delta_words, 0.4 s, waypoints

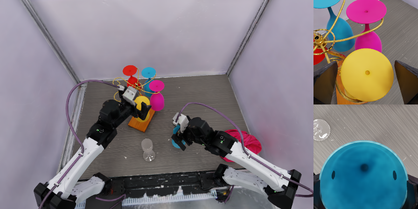R 108 771 300, -57 66 49, 60 -7 80, 80. L -78 641 417, 59 16 79, 80 0 -60, 88. Camera 979, -1 85 53, 100 1 0

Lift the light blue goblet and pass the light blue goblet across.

R left 30 up 90 near 10 tipaway 24 ccw 19 tipright 2 close 20 L up 25 near 5 tipaway 0 open 1
